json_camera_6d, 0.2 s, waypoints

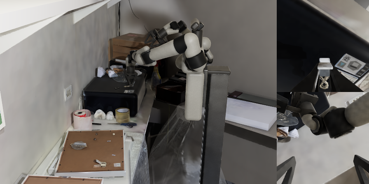R 68 -307 2077, -78 56 29, -42 -13 -90, 90. L -52 -49 2209, 0 94 33, 38 31 -87, 15. Camera 905, 0 -94 -34
{"right": {"position": [0.068, -0.307, 2.077], "rotation": [0.466, 0.821, -0.331, -0.419, -0.125, -0.899], "gripper": 0.090}, "left": {"position": [-0.052, -0.049, 2.209], "rotation": [0.926, -0.128, 0.355, 0.377, 0.307, -0.874], "gripper": 0.015}}

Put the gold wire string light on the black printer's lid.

{"right": {"position": [0.068, -0.307, 2.077], "rotation": [0.466, 0.821, -0.331, -0.419, -0.125, -0.899], "gripper": 0.090}, "left": {"position": [-0.050, -0.036, 2.214], "rotation": [0.927, -0.130, 0.352, 0.375, 0.320, -0.870], "gripper": 0.000}}
